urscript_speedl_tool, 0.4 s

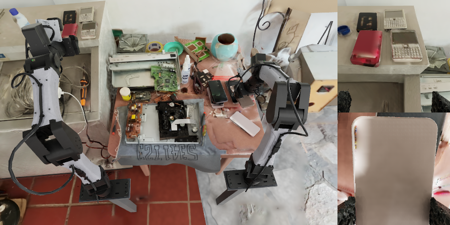R 352 824 610, -8 97 22, 96 1 28, 66. L -413 514 655, -6 36 93, 100 -1 7, 75. Camera 895, -2 85 53, 100 2 0

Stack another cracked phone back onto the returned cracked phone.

speedl(in_tool([-0.192, -0.073, -0.024, 0.18, 0.00, -0.72]), a=5) # right
rq_move(112) # right
speedl(in_tool([0.000, 0.000, 0.000, 0.00, 0.00, 0.00]), a=5) # left
rq_move(49) # left
